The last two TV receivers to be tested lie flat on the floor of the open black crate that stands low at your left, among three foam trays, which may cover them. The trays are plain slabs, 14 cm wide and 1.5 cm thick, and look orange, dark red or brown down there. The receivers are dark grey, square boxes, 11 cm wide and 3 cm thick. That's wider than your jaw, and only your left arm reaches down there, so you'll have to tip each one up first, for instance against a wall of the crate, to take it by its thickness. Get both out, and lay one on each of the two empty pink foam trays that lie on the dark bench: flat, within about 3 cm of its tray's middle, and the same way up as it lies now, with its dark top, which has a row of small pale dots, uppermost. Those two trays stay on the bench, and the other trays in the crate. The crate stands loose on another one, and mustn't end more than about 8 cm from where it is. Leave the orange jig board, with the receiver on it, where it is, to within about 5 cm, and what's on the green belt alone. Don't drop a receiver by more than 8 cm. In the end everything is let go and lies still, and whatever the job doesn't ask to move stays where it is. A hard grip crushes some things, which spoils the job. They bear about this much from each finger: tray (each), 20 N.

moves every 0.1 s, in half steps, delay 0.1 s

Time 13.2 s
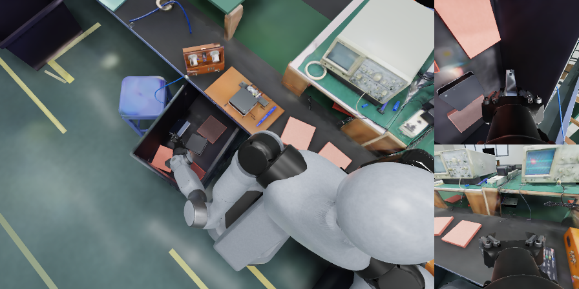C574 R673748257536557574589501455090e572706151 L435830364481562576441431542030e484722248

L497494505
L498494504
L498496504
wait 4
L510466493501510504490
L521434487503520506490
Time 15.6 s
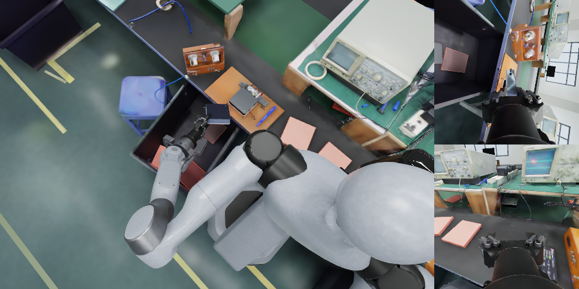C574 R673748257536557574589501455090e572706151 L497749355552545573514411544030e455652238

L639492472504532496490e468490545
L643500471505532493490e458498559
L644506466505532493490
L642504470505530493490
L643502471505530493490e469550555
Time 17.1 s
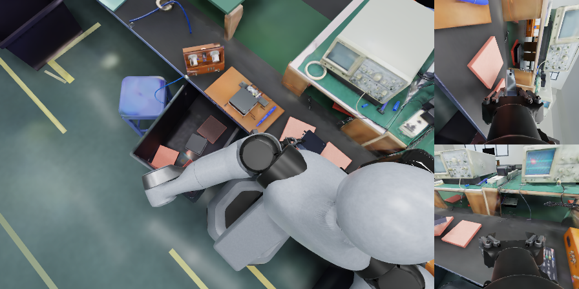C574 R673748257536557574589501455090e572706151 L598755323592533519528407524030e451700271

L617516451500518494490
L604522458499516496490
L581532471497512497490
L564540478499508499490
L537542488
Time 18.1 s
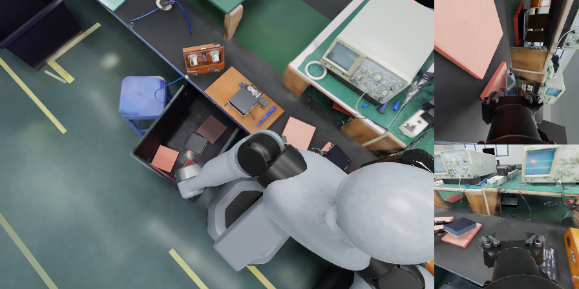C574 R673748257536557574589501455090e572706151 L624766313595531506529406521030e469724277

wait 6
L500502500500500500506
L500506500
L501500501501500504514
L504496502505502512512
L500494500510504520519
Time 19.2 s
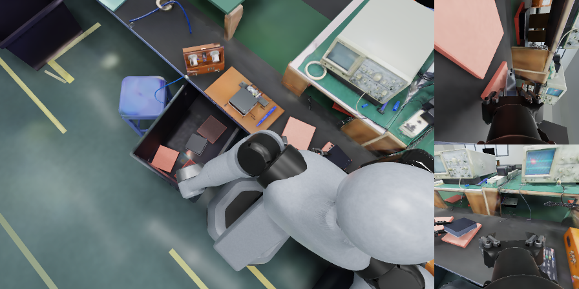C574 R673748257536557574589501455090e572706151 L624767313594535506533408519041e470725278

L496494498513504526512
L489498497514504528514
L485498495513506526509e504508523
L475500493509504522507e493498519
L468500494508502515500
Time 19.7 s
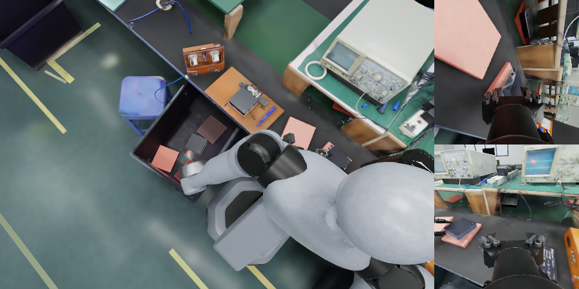C574 R673748257536557574589501455090e572706151 L619768313582556508556417507060e469724280

L458500492504502507500
L451498493
L450474501500500500500
L452454503499498499500
L448444514502494493500
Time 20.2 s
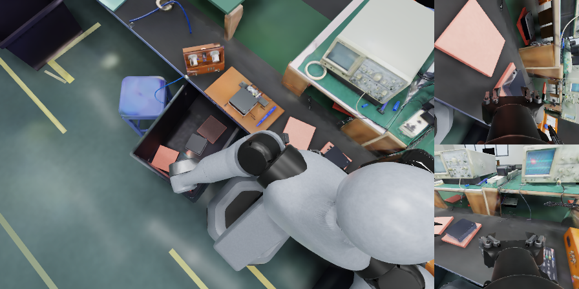C574 R673748257536557574589501455090e572706151 L609763312582557508556418506061e460716280

L441448524502492490500
L446466524502492493500e453430475
L456478526500492494500e468444473
L475492514
L488502505
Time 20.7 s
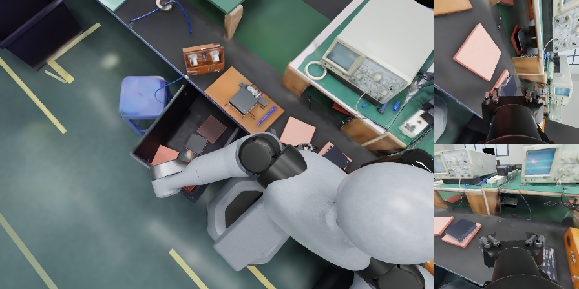C574 R673748257536557574589501455090e572706151 L599754317585550514549413509061e451703277

L496502498
L496502498
hold
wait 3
L468500515504496502500
L437498532510490502500
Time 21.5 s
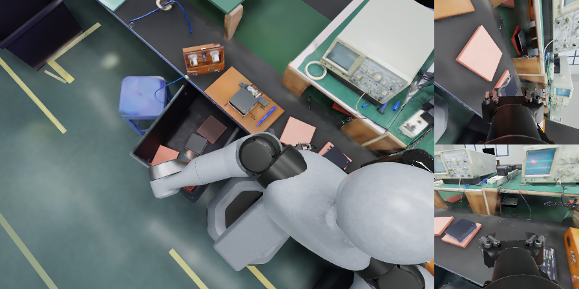C574 R673748257536557574589501455090e572706151 L597754318585550515549413509061e448696275

L400500550512486505508
L376500560514484506508
L365502565517482507509
L363504566517480507505e496386436
L359510564515480514508e508402437
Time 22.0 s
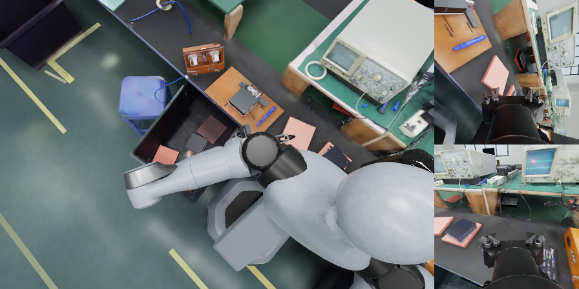C574 R673748257536557574589501455090e572706151 L568751333581548534549413504072e442670265

L359510562515482516506
L359508556514484522505
L355510551514484528500
L357508547514484533500e529444445
L354512544513486539500e531456445
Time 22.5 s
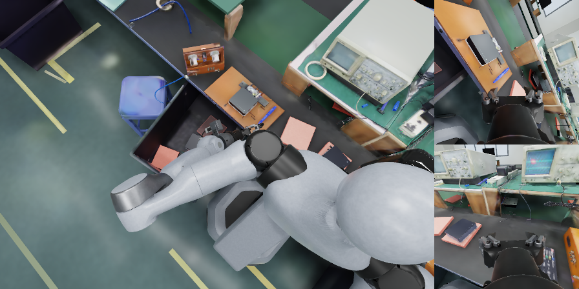C574 R673748257536557574589501455090e572706151 L529753348561559553569427502078e446650253

L358514539510486542500
L359518535509486543500
L371532524505486541500
L376546514501486540500e508508485
L391564501494488538500e499528493
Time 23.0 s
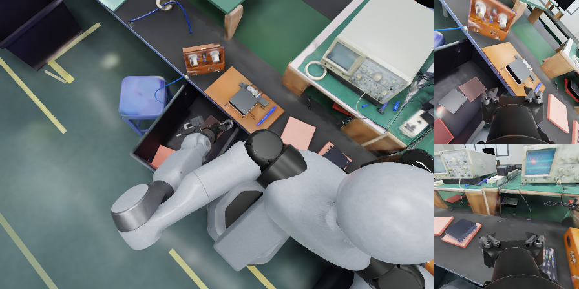C574 R673748257536557574589501455090e572706151 L499761354532573561589454507078e449646247

L403580493488486535500
L419600478484486530500
L427614469480486529500
L438620467479488524500
L448624469479490521500
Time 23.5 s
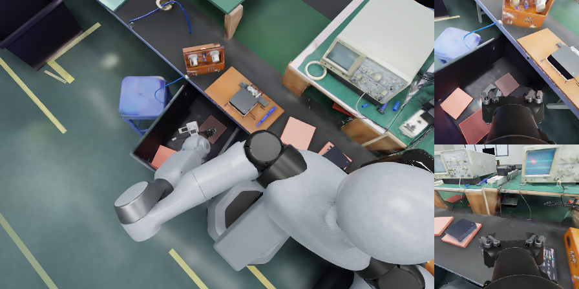C574 R673748257536557574589501455090e572706151 L477786349502586550596484524078e447659252

L456628472479490516500
L466630474481492512500
L476632476485492508500
L484634476487494504500
L488636478487494501500
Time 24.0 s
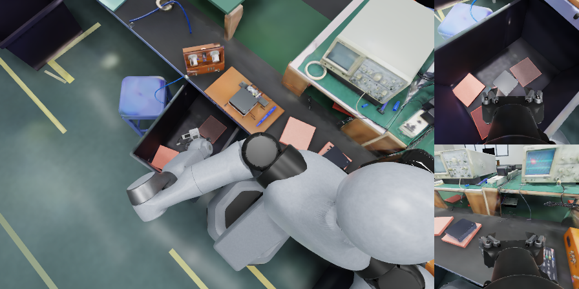C574 R673748257536557574589501455090e572706151 L469819342490593536595497532078e446683261

L490636480487494501500e533600522
L491636478487496501500e541600522
L493636477489494499500
L491610481492496500500
L492584483493496501500
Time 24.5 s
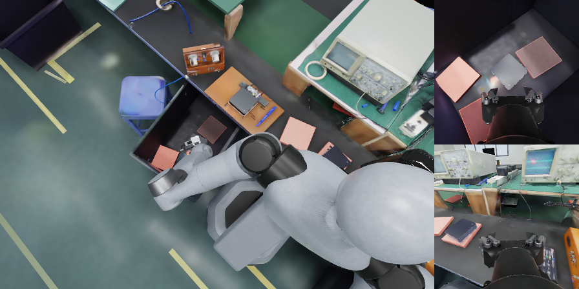C574 R673748257536557574589501455090e572706151 L468851338490596527593500536078e454704268

L493542490
L500514494
L499504496
L500504497
hold
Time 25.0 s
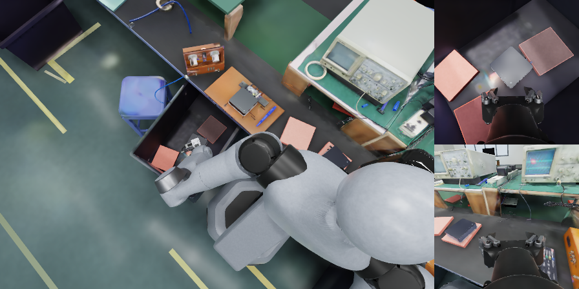C574 R673748257536557574589501455090e572706151 L467856337489596525593501537078e457710271

hold
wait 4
L497516508500506500500
L493532517500510500500
L487538528501508501500
L487536533504506502500
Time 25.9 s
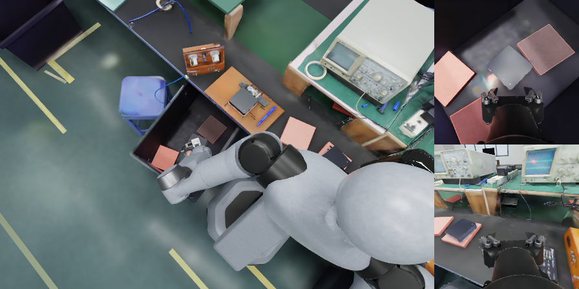C574 R673748257536557574589501455090e572706151 L467862339491596526595501532078e458712273

L477522540512506505500
L465510542517504507500
L457504539519504507500
L452502543521504508500
L450502537519504507500
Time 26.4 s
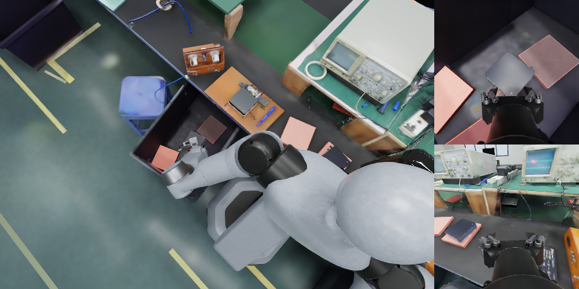C574 R673748257536557574589501455090e572706151 L459865351488590541596500527079e461717278

L451502538519504507500
L448502538521504508500
L451502541521504505500
L450502540519502507500
L447500540521502508500
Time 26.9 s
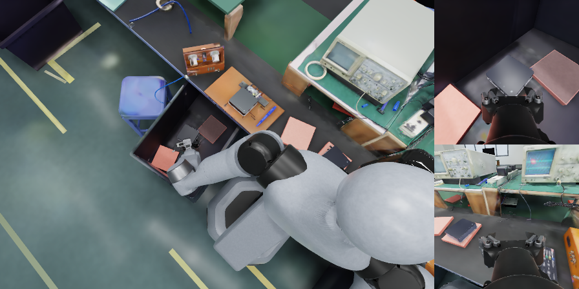C574 R673748257536557574589501455090e572706151 L448865362486580559597500523079e466722282

L450500540522504507500
L445502538521504508500
L447502531514500506500
L453502523510498505500
L456500520507498505509
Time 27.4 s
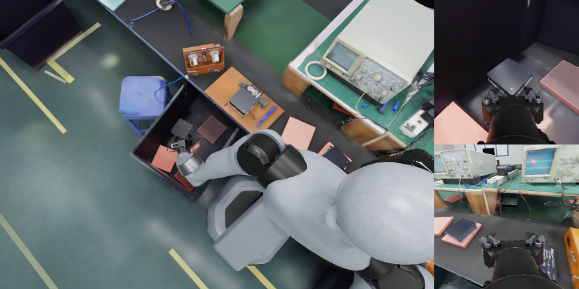C574 R673748257536557574589501455090e572706151 L438865372486568572598501518080e476730293

L460500515503496503509
L464496514501496501506
L467490514e518506538
L474480510
L477470510
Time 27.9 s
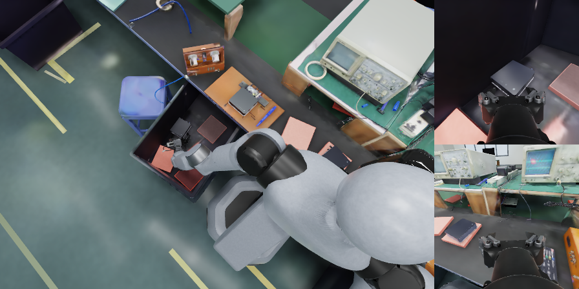C574 R673748257536557574589501455090e572706151 L434865373485569571598501519089e479732298

L481456512507492496500
L481450512512484489500
L480452507514472477500
L477454507515464468500
L477458510513460461500
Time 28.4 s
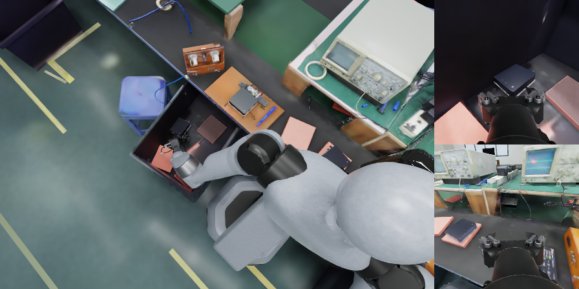C574 R673748257536557574589501455090e572706151 L434858372486567573592482534089e472727285

L477464510515456457500e507500459
L485472511517442444494e523512460
L492478509518428430494
L485480513513456461495
L475482514507486493500
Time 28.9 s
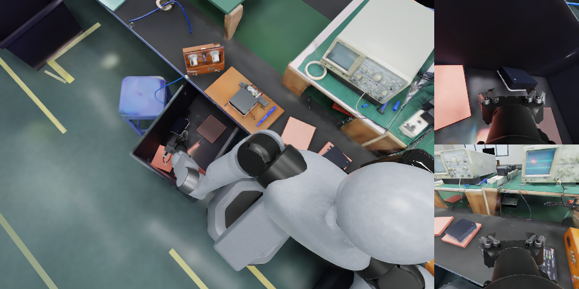C574 R673748257536557574589501455090e572706151 L439855371488567573555443561085e474728276

L460478515507486496500
L478488506
L496498501
L496498501
L497498503
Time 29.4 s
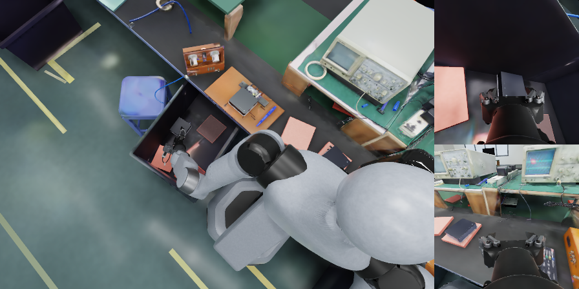C574 R673748257536557574589501455090e572706151 L434853372485565574551441562084e475728276

L498496504
L497496503
hold
hold
hold
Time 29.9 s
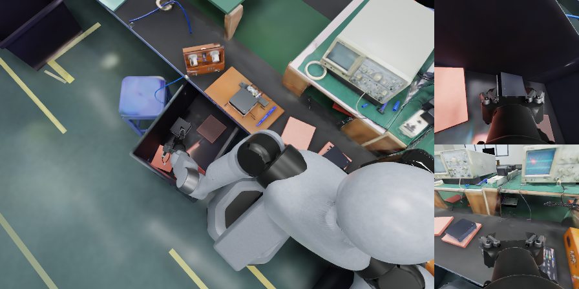C574 R673748257536557574589501455090e572706151 L433853372485565574553442562084e474727276

hold
L506506492496512514500
L511510485491524526500
L520516477487532536500
L523516474486538542500
L525520477485540543500
L521522479485540543500
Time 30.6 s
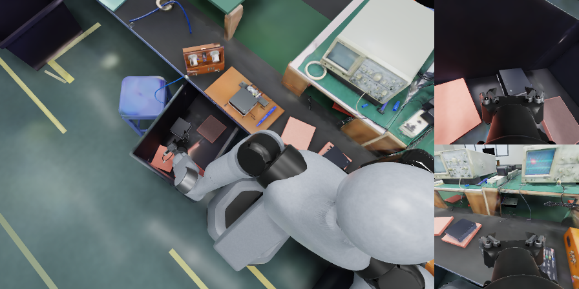C574 R673748257536557574589501455090e572706151 L437857367483568571585474545084e473727279

L511532498488542540500
L497544508489542542500
L489538518493530531500
L492530521496516520500
L489516521500508508500
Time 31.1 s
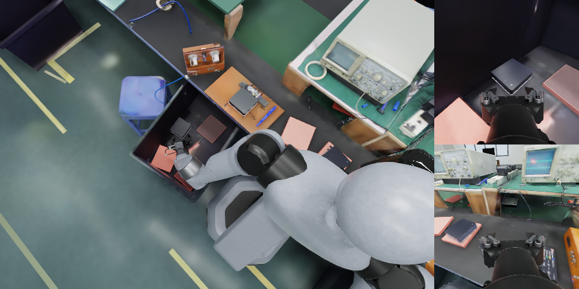C574 R673748257536557574589501455090e572706151 L436864370483568572597501522084e476730289

L490510519
L479504513
L480502510
L480496510
L477492510
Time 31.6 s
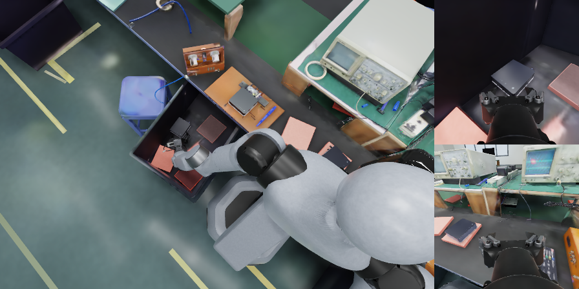C574 R673748257536557574589501455090e572706151 L434866374485568572598500520085e479732297

L480480510503498503500
L480470510504498504500
L481456509507492496500
L480452507509484489500
L480452507513474478500
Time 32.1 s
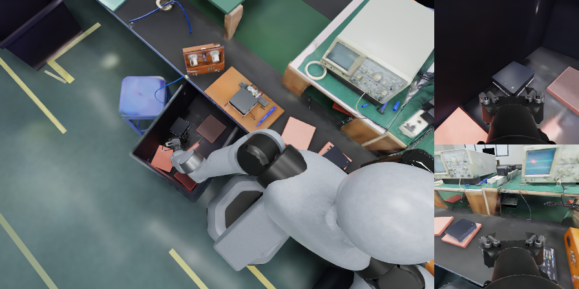C574 R673748257536557574589501455090e572706151 L433860373486568572596492526085e474729289

L481454506516466470500
L480458507516458461500
L480466507515454457500
L490474507517444444500
L500482503519434432500
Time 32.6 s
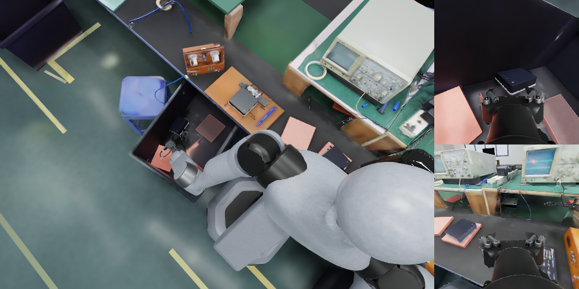C574 R673748257536557574589501455090e572706151 L434855372485566573570454555086e472727279

L494488505512460460500
L488490508505488493500
L487492506
L487494506
L487494506
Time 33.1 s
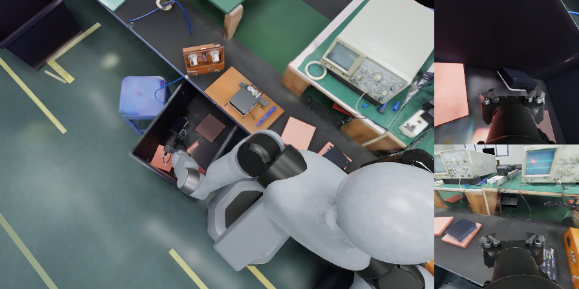C574 R673748257536557574589501455090e572706151 L435854372485566574550441563085e475728276

L486494505
L486494505
L486494505
L491488508503492495487
L495482510505484488487
L497478511505478482479
L495478512507476478485
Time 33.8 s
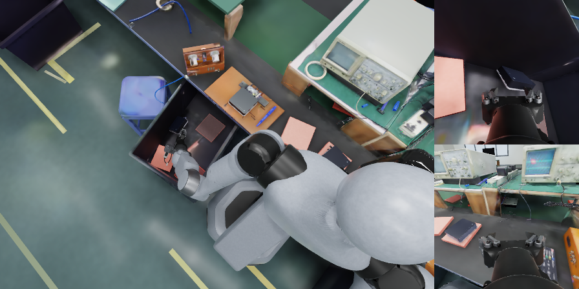C574 R673748257536557574589501455090e572706151 L437852373485566574538435566071e476729274

L492478515508476476480
L491480514508474476486
L495478510505482488504
L500474508501492499510e487486479
L485468513507480483513e487488488
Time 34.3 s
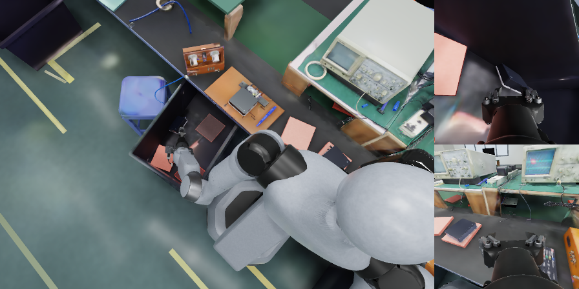C574 R673748257536557574589501455090e572706151 L437847376483565574516428567061e478729270

L476472519511466464507
L465488515514458455493
L466506507515454454490
L472524493514454455480
L478530490514456458485
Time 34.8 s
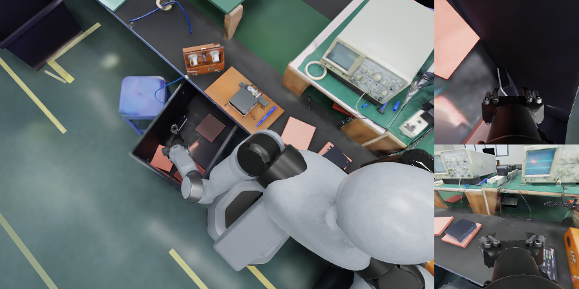C574 R673748257536557574589501455090e572706151 L430845378481563575463424554054e480731272

L486528491510466467480
L493524493509474474487
L499514496505486488470
L502510496500496497476e496498504
L504508496500500500482e490496501
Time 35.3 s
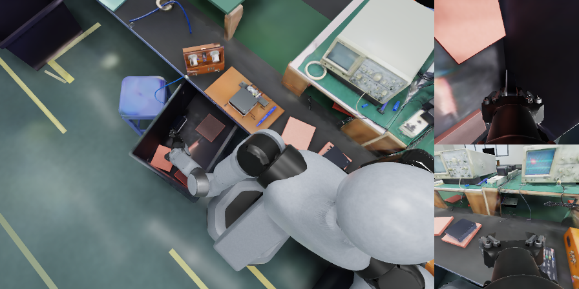C574 R673748257536557574589501455090e572706151 L428849377478561576440430539030e485734276

L506508495499500501482
L510488491497500500482
L516470485
L522436483
L526410490
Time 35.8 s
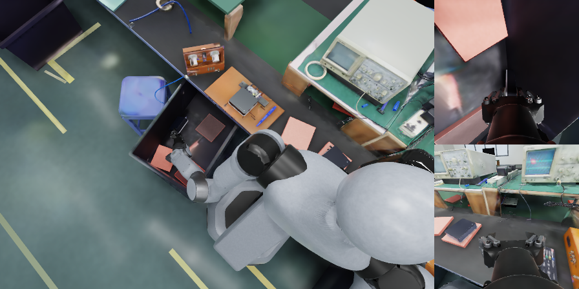C574 R673748257536557574589501455090e572706151 L431845373478564574439432541030e485732267

L529404496
L526410496
L514446501e491474460
L504476504e487486488
L503496503
